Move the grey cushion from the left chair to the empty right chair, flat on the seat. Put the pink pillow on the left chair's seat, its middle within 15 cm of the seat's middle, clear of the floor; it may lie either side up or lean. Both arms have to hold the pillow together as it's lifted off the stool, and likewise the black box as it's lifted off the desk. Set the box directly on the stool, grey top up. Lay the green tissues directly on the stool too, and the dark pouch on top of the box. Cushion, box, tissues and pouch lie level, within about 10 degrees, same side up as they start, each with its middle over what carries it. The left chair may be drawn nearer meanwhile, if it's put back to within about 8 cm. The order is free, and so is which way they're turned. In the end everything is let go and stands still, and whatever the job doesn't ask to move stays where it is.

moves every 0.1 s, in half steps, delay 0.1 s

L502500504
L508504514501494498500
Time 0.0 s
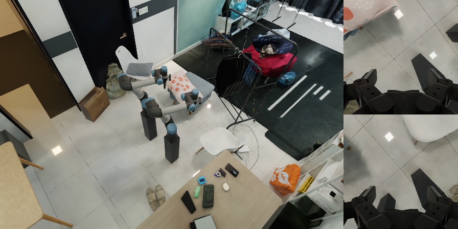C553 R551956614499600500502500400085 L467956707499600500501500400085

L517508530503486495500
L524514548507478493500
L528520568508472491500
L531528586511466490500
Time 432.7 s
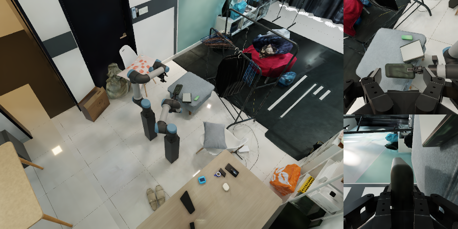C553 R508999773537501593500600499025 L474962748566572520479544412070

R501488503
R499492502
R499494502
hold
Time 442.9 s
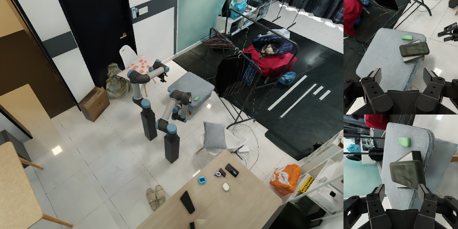C553 R531999712541542581489590459056 L474962748566572520479544412070

hold
hold
hold
hold
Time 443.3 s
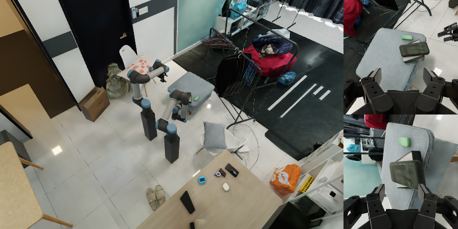C553 R531999712541542581489590459056 L474962748566572520479544412070

done
